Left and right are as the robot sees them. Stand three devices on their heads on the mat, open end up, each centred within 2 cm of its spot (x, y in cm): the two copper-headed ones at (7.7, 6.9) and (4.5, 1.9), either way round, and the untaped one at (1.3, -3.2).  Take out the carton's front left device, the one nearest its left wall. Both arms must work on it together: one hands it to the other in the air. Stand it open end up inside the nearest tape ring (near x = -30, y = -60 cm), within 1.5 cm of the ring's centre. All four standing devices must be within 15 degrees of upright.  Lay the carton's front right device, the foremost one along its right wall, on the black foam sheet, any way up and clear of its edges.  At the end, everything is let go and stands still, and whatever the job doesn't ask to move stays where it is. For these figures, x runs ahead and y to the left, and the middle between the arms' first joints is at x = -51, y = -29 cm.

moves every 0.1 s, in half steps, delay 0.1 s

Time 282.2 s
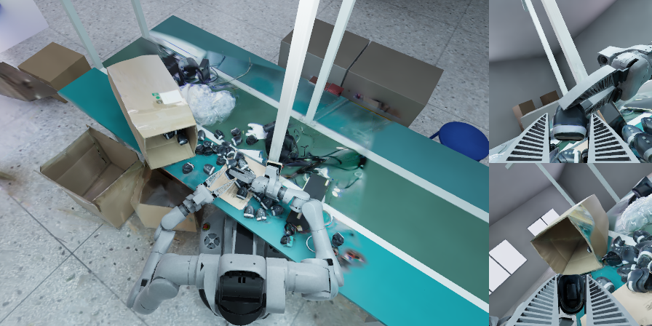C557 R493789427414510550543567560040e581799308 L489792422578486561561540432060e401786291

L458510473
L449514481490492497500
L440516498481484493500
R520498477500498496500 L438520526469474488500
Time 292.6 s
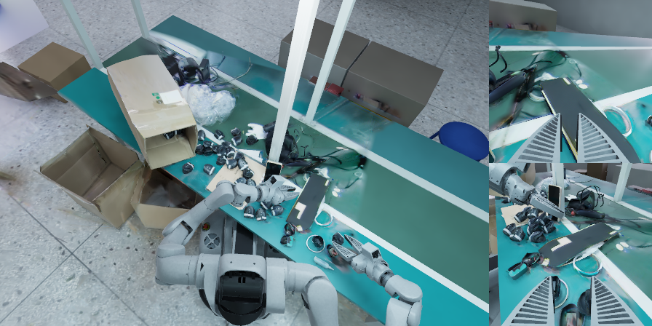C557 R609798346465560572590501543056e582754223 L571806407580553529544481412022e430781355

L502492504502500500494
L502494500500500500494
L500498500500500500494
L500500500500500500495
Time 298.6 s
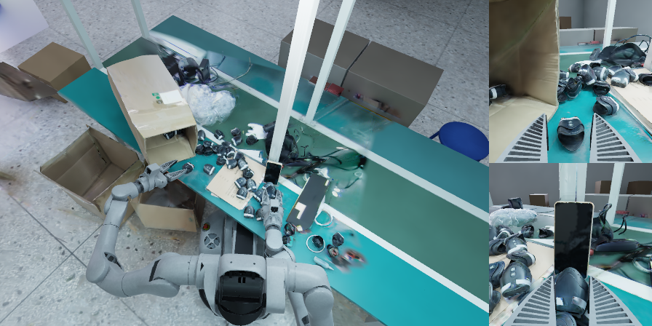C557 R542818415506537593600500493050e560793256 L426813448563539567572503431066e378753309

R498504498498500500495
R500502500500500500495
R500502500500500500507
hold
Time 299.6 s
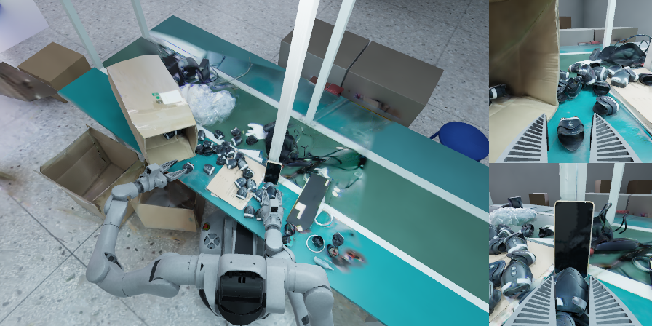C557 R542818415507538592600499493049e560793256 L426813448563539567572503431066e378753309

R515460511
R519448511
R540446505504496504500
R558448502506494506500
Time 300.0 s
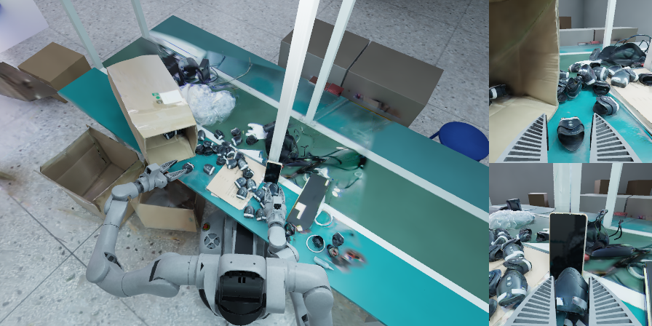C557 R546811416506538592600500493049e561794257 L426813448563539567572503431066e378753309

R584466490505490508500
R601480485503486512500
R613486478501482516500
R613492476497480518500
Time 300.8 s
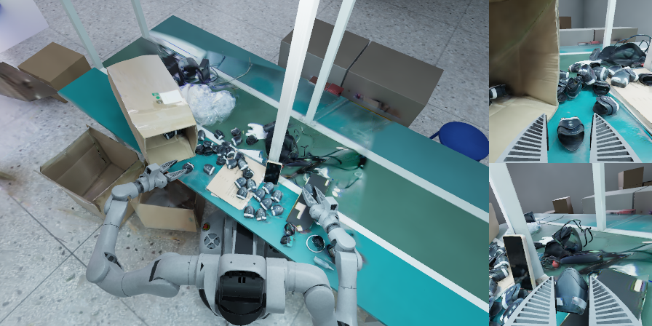C557 R587805410477537590597520516049e582790256 L426813448563539567572503431066e378753309

R532530502496492506500
R514528505
R504516504
R504504504
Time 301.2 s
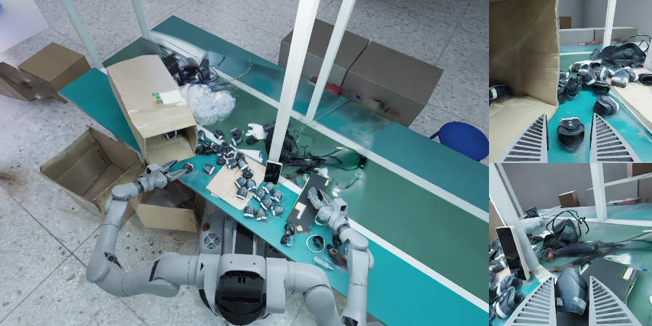C557 R593811410471538588595525521049e588789259 L426813448563539567572503431066e378753309

hold
hold
hold
hold
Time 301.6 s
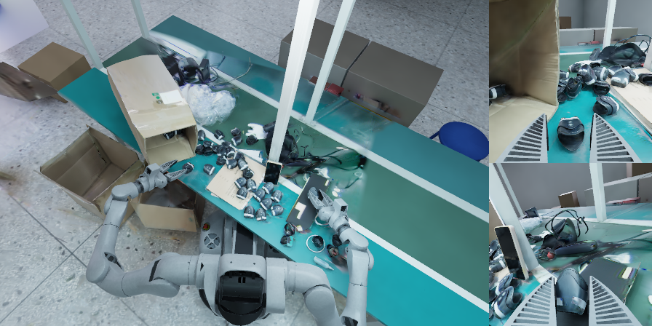C557 R594812410471538588595524520049e587789259 L426813448563539567572503431066e378753309

R498506502 L506514506
R498514502 L511528509500502498500
R500518500 L511532517
R502518500502500498500 L514532523504500498500
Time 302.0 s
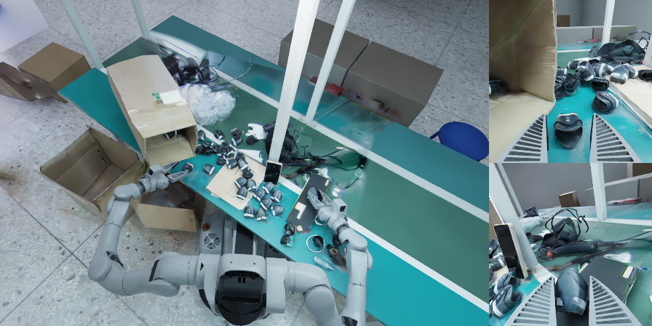C557 R593813410471538588595524521049e587789259 L428818449563540566572502430066e379755311

R502518500 L516530525
R500518500 L516524525
R500516498 L513516521
R500512498 L511514517
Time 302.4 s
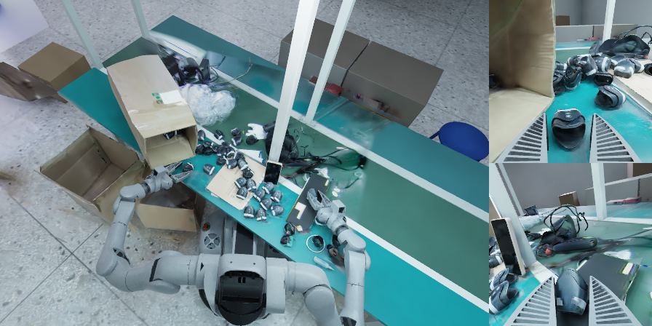C557 R593816411471537588595523521049e586789258 L431825452564539567571503430066e382760316

R502510498 L509510513
R502506498 L507508512
R500506498500500500520 L505502508502500500495
R500506498500500500520 L500498506502500500495
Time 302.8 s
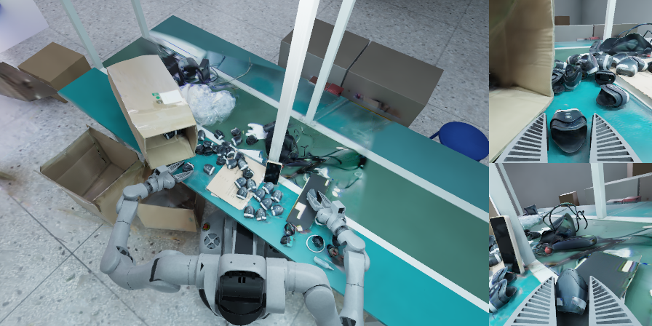C557 R594818411471537588595523521052e586789258 L433827454564538567571503430066e383762318

R500504498500500500513 L500498502502500500494
L502500500500500500494
L502502500500500500494
L500502500500500500494
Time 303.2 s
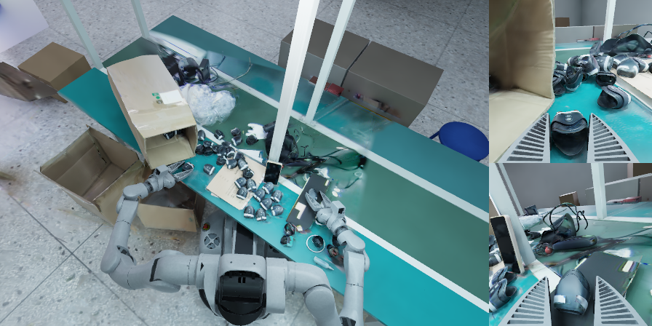C557 R594818411471537588595523521067e585789258 L433827455564538567571504430057e383762318

L500502500500500500494
L500502498498500500495
L500502498498500500495
R504494494 L500490500500500500507
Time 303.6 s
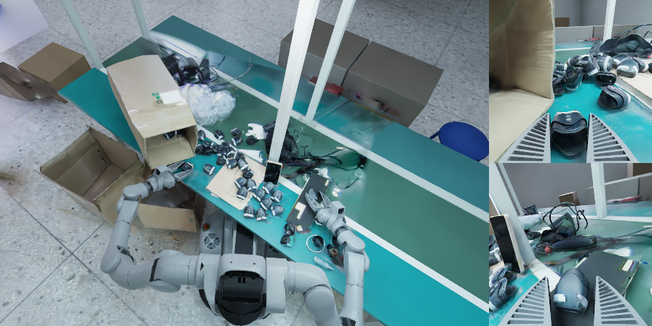C557 R594818411471537588595523521067e585789258 L433827455564538567571504430056e383762318

R507486485498500502500 L500478500
R512474475 L502460500500502502500
R510470467 L504448500500502504500
R520460467 L512450499499508514500
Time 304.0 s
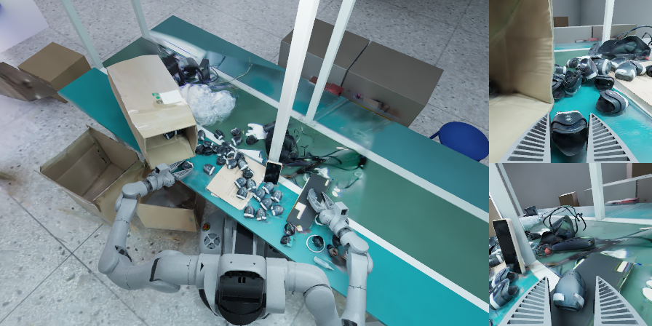C557 R596814407472537588595523521067e586787256 L433822455564539566570505429056e382759318

R528450470 L522458494498516524500
R541438481 L530466496498524536500
R547432491 L536474496501528546500
R546436499 L536472500501530550500
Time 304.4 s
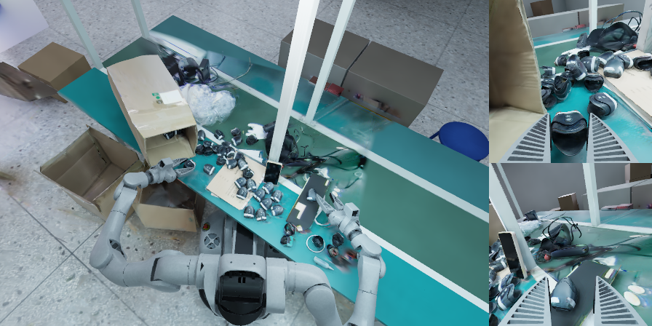C557 R604803402472537588595523521067e591784255 L438817453563553557559516421056e379750321

R541442507 L538470499501532550500
R521464507 L530462506501532550500e510472557
R504484504 L525456508501532550500e516480563
R498494502 L519458509499532546500
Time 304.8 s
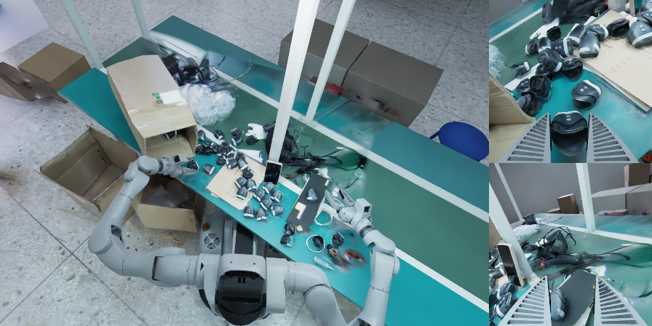C557 R611795403472538588595523521067e597782258 L444817450550576542530530409056e380741332

R498494502 L507454510499532546500
R496494502 L497452510497530544500
R496494500 L494456506495530544500
R498496500 L486462507493532545500e531388576
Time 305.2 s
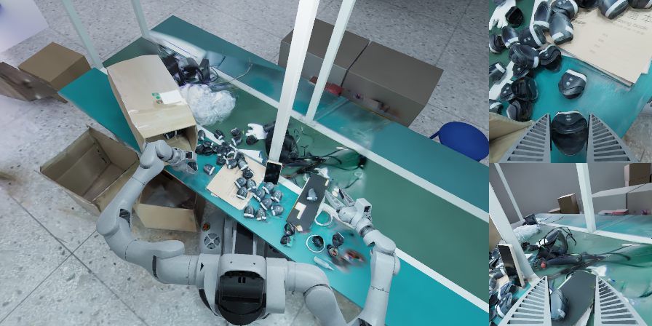C557 R611795403471538588595523521067e598782259 L443816447528592527498528404056e385735346

L473446520497534546500
L452438529493536547500e557340572
L442438530489540549500e585328576
L428442537487544549500e605342575
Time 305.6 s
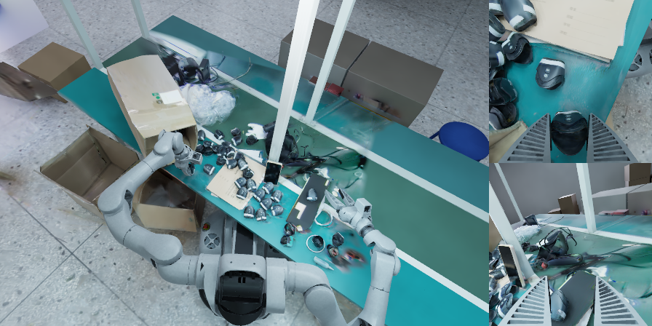C557 R611794403471538588595524521067e598782259 L439818444507599514472515405056e394717360

L415446546485546551500e623364572
L423458549489538541500e610412559
L455474547496528526500e583460540
L491512521497514510500
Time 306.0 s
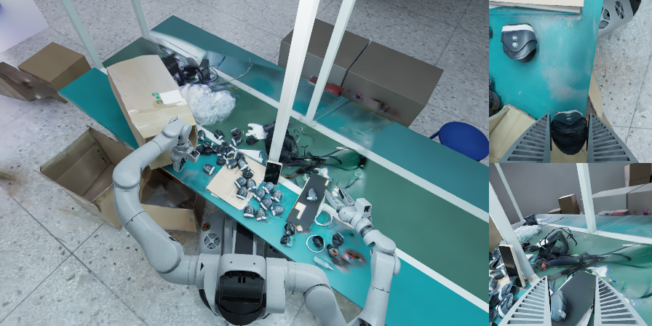C557 R610794403471538588595524521067e598782259 L424815449481598504448494415056e410700371

L506532506498506502500
L508526497
L506512496e512498505
L504502500e510492503
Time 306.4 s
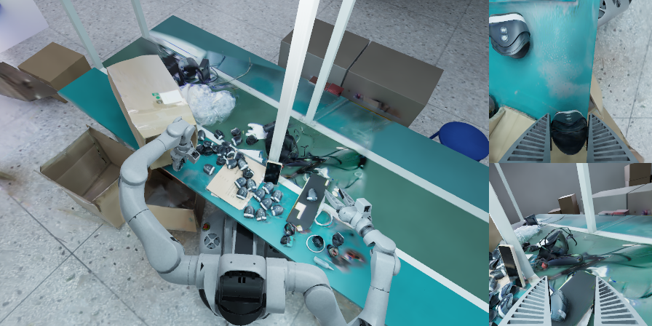C557 R610794403471538588595524521067e598782259 L423819450477597504445491417056e416700374

L510494503
L508498501
L508500499
L506502498
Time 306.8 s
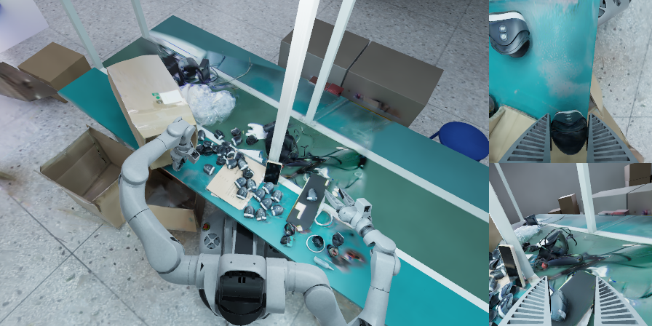C557 R610794403471538588595524521067e598782259 L423819451477597505445491417056e417699374

L504500498
hold
hold
hold
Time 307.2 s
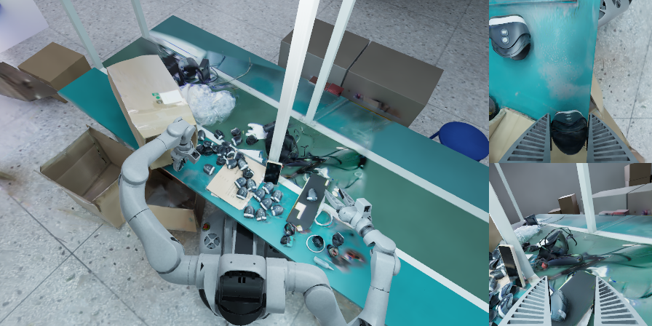C557 R610794403471538588595524521067e598782259 L424819451478597504445491417056e417699374

hold
L500508500498502500500
L500514502498506498500
L502520500498506498500
L500522500498504498500e523496508
L498520500e529492510
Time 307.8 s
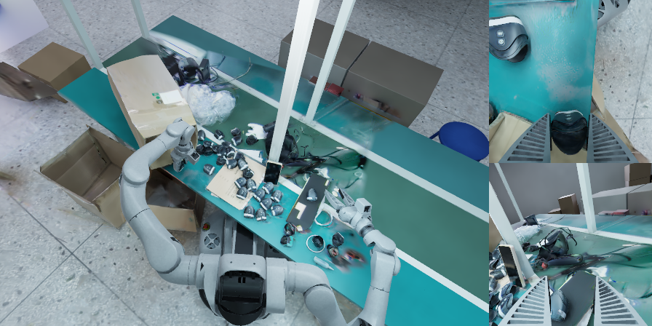C557 R610794403471538588595524521067e598782259 L424822450479598503442491419056e417700375

L505504510
L505502508
L500504502
L500506500500502500514e520492505
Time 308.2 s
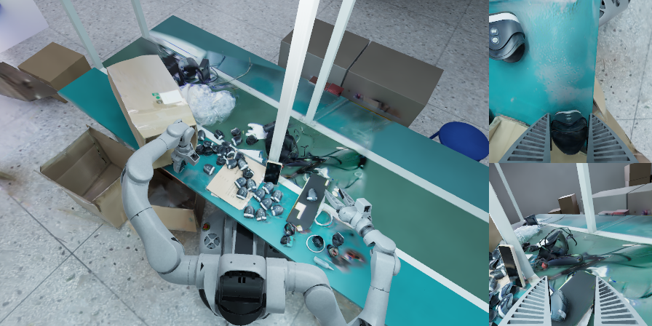C557 R610794403471538588595524521067e598782259 L424824451480598504442491419056e421699376

L502506498500502500512e524488506
L507492508502502502508
L504494506
hold
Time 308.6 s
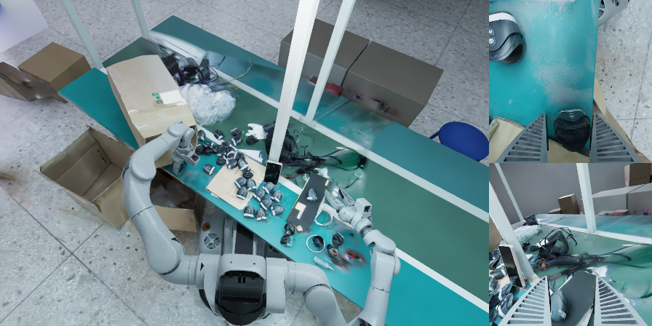C557 R610794403471538588595524521067e598782259 L424825450480598504441491420067e423697377

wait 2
L500488500
L502476498
L506460494
L508450493500498498500
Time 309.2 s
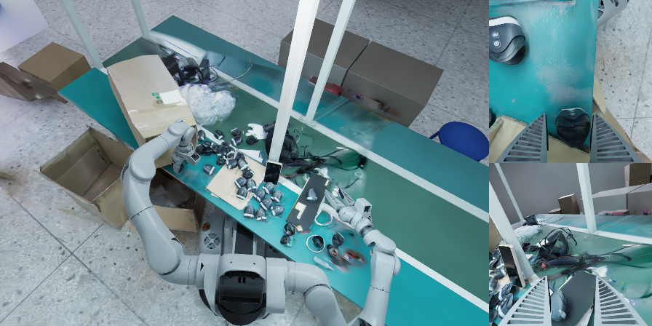C557 R610794403471538588595524521067e598782259 L425822450479598504441491420067e423695376

L526440498502490494500e511456487
L542434503505482492500e519452487
L571428515511470487500
L587434516513460483500
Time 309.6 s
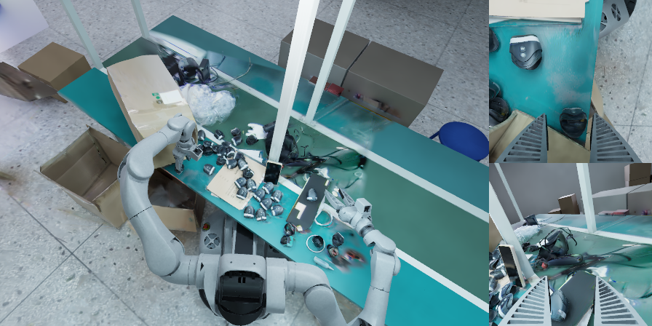C557 R610794403471538588595524521067e598782259 L431811449484599504449495414067e425688373

L595440515513452481500
L597446517515448479500
L588458524514446477500
L576468529514448477500
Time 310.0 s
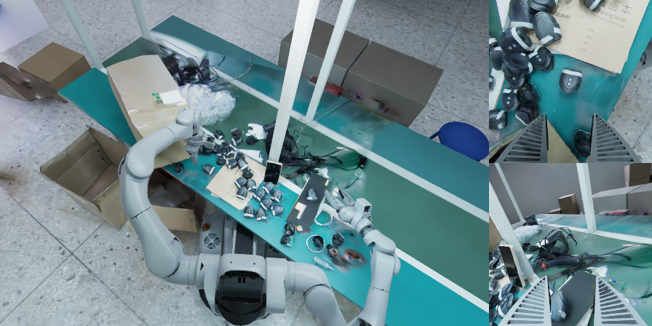C557 R610794403471538588595524521067e598782259 L451800453498600510482509402067e426682371

L560484534514448477500
L551496537514448475500
L541504539512446475500
L539508541512446475500
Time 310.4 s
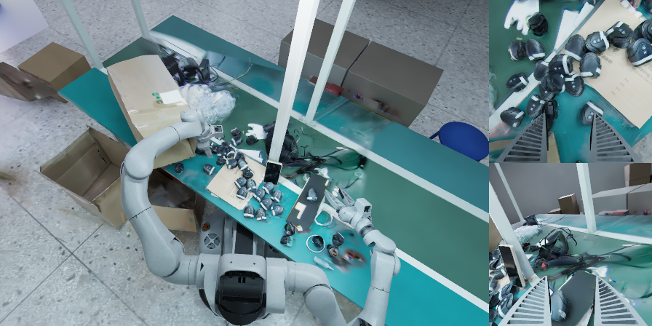C557 R610794403471538588595524521067e598782259 L466795461511597522522520404067e425682370

L537510542512446475500
L533512540512446475500
L529518542510448475500
L527524542510448475500
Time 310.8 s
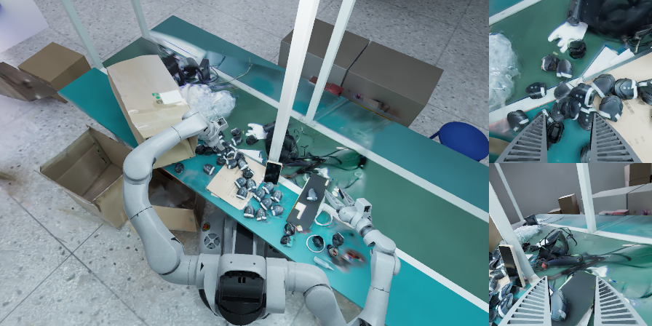C557 R610794403471538588595524521067e598782259 L477793470518591538559521422067e421689373

L528534550510448475500
L530540558512446473500
L531548566512446473500
L531550568512448471500
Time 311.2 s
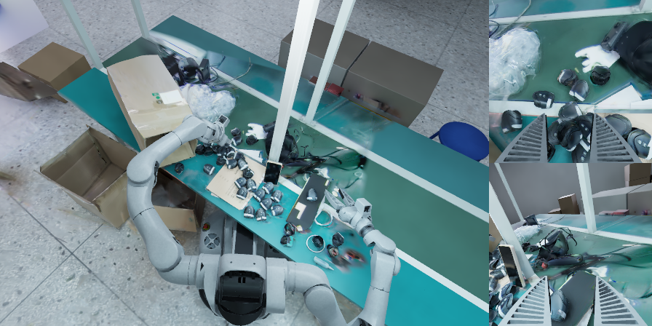C557 R610794403471538588595524521067e598782259 L483798482518583553586513451067e420702376

L533552570514448471500e520590523
L535554570514448471500e532594524
L534568560510450471500
L536558560510452471500
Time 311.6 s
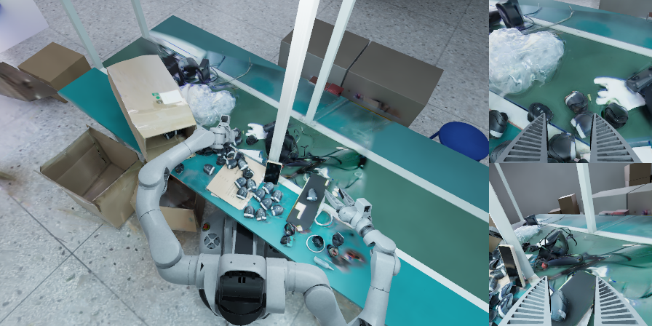C557 R610794403471538588595524521067e598782259 L489805497511574567599497487067e425717380

L532546550508460475500
L529540540507466481500
L517522521503482490500
L512510503502496496500
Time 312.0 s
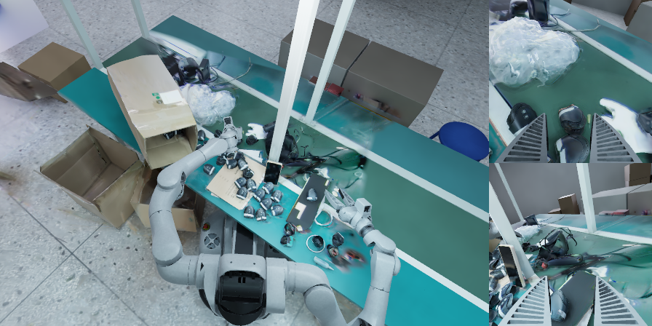C557 R610794403471538588595524521067e598782259 L494813507504569573598482512067e436727383

hold
hold
L498498504
L498498504
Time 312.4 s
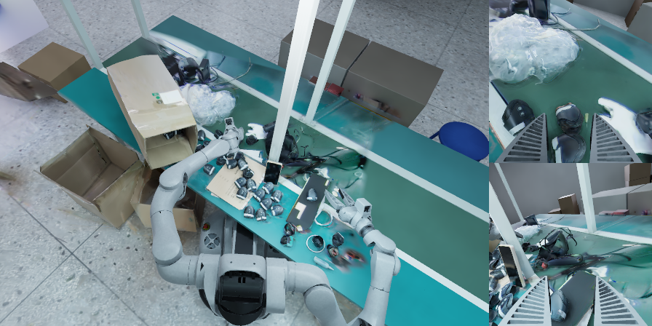C557 R610794403471538588595524521067e598782259 L495814506504568573597481513067e438728383

L498498504
hold
hold
hold
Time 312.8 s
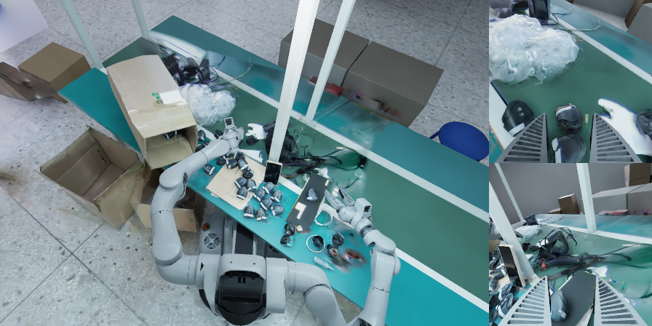C557 R610794403471538588595524521067e598782259 L495814507504568573597481513067e439729383

hold
L503514508504498506500
L507530516509496511500
L513546517509496513496
L517548519509496511500
L515544517506498506500
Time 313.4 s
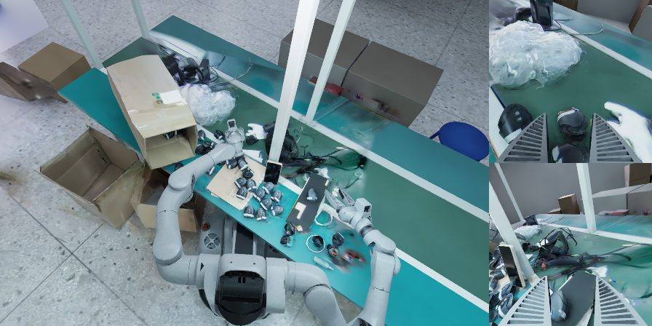C557 R610794403471538588595524521067e598782259 L495819511496564577598488515065e447732383

L513538515
L505526510
L504516504
L504512500
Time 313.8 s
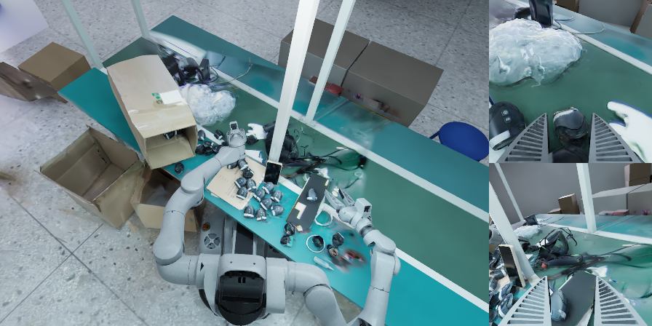C557 R610794403471538588595524521067e598782259 L496825514495562579598488515063e457735382

L504512500
L504508498498502502495
L504504498498502502495
L502500498500500502494
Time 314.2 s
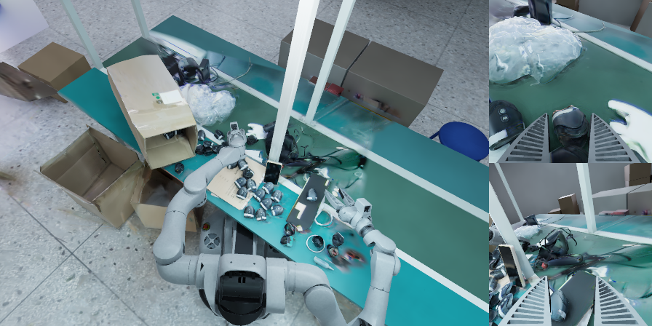C557 R610794403471538588595524521067e598782259 L496827514495562578598488515060e459736382

L502498498500500502494
L502500498500500502494
L500500500500500502494
L498500500500500500494
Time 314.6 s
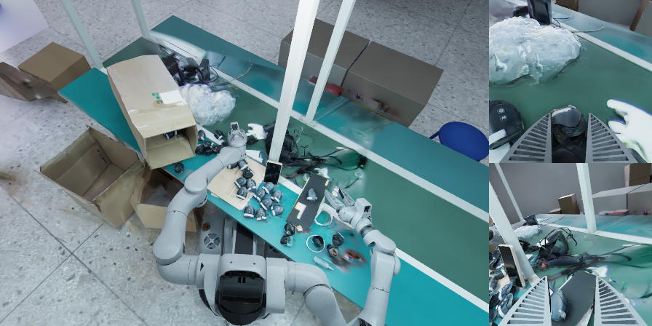C557 R610794403471538588595524521067e598782259 L497827514495562578598489515052e460736382

L500500500500500500495
L498500500500500500495
L500500500500500500507
hold
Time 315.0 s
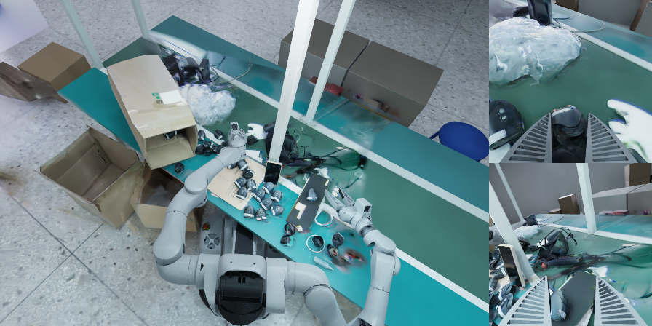C557 R610794403471538588595524521067e598782259 L497827514495562578598489515051e460736382

hold
hold
L498498500
L498494502
L499484508
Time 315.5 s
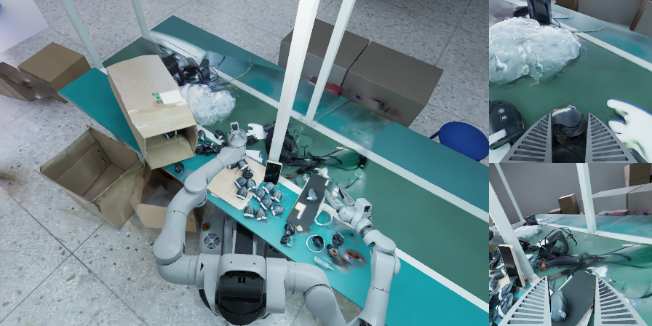C557 R610794403471538588595524521067e598782259 L497826514495562579598489515051e460736382

L501476510
L505462510498504500500
L504452506498508502500
L492446499497518510500
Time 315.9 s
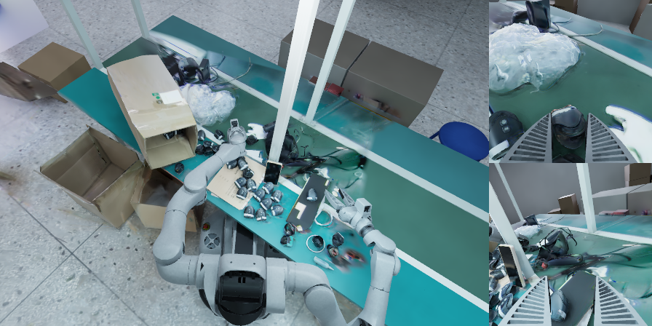C557 R610794403471538588595524521067e598782259 L496821516495562578599491513051e458732382

L485446489495526514500
L473452482496538522500
L468458478494546528500
L466464474492550531500
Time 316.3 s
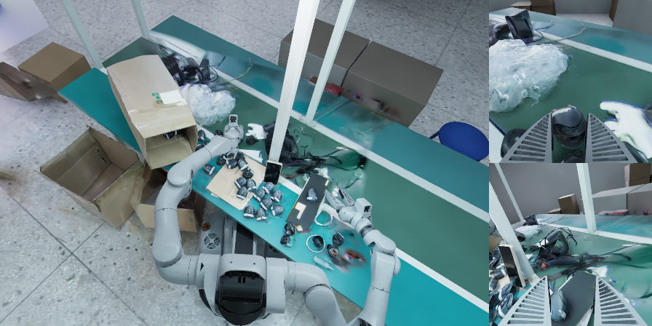C557 R610794403471538588595524521067e598782259 L494813513505565576600503491051e444724384

L468460476494552528500e441446492
L468460474494552528500e451446489
L468468470492550531500
L472464472492550531500
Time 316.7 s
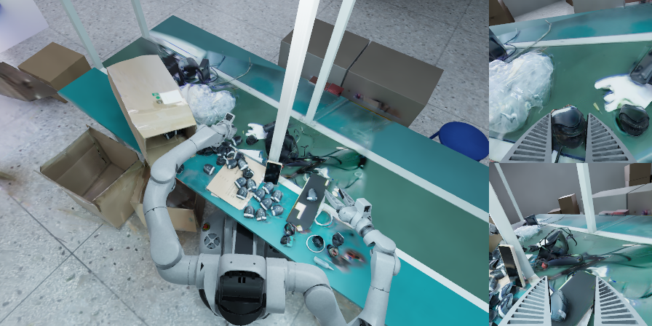C557 R610794403471538588595524521067e598782259 L489807507517571568586523455051e434712383

L474458474492552529500
L474458474492552529500
L476456474494550528500
L482456471494550528500e501462490
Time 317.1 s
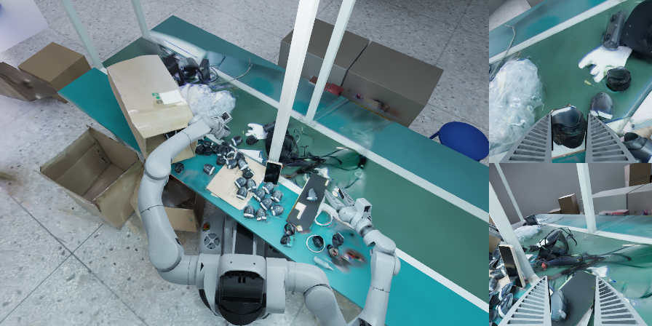C557 R610794403471538588595524521067e598782259 L482803500523580555557535426051e433702381

L484460467494552530500e503468492
L479476451494550532500
L480478441494550534500
L479484427494548536500
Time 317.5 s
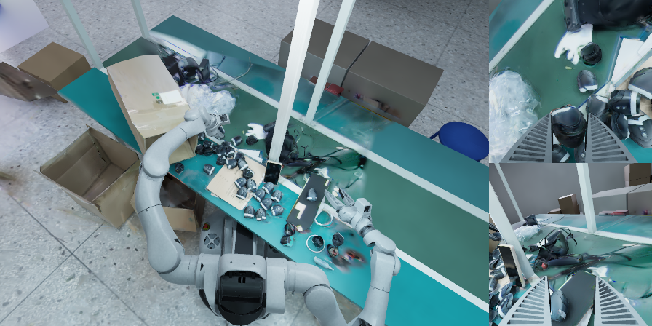C557 R610794403471538588595524521067e598782259 L476798492521588543518540410051e433694378

L476488419497546538500
L476492411497546538500
L476492409497546538500e472456470
L470498410493544541500e482464475
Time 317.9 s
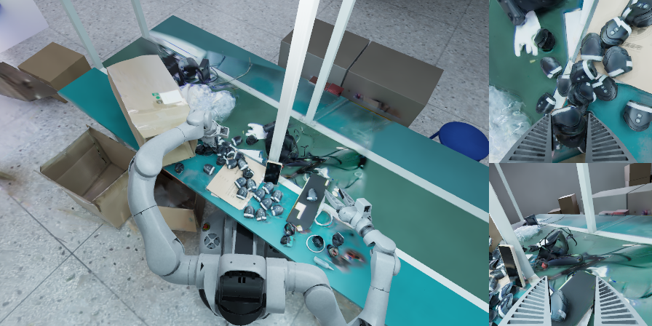C557 R610794403471538588595524521067e598782259 L470798475507593535477536410051e431685374

L464508410489540541500
L456514413485536545500
L454516415483534547500
L452520417481532549500
